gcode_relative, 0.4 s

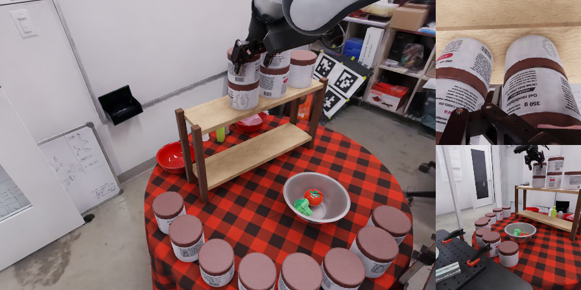R 747 -33 423, 37 -10 -92, 26 96 0, 88. Camera 294 493 720, 59 -50 -63, -68 -73 -5

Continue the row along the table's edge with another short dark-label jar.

G91 G1 X6.2 Y-2.0 Z-0.3
